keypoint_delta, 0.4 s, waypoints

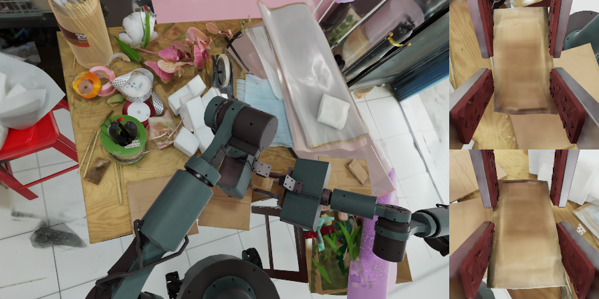R 246 619 103, -71 64 28, 37 0 93, 39. L 211 609 116, 48 86 -18, -36 1 -93, 38. Camera 721, 22 94 28, 97 -23 0

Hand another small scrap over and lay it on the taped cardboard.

R500500500505499513496499488 L500500500504499508497499488
